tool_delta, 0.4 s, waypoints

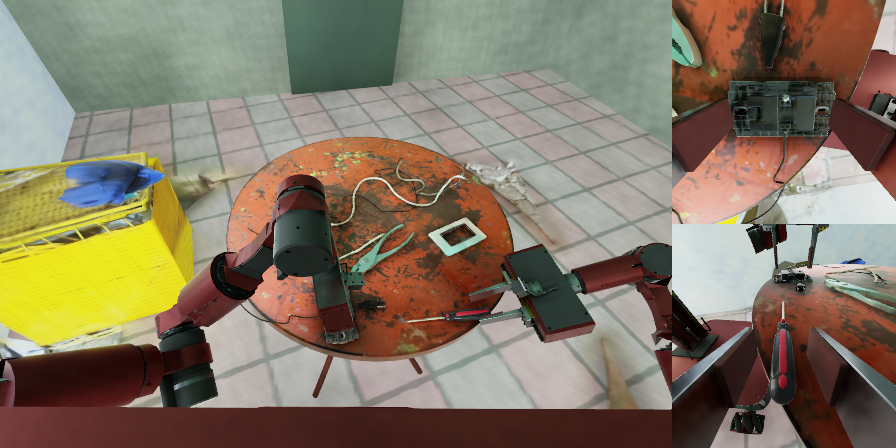R 274 552 283, -91 41 -9, -10 -1 99, 41. L 6 546 285, 17 99 3, 17 0 -98, 80. Base. Head 0 49. Camera 590, 0 75 67, 100 0 0

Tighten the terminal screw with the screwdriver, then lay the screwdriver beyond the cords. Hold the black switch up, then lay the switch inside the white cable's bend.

R494500503500500500499 L499499505500500500499 B500500500
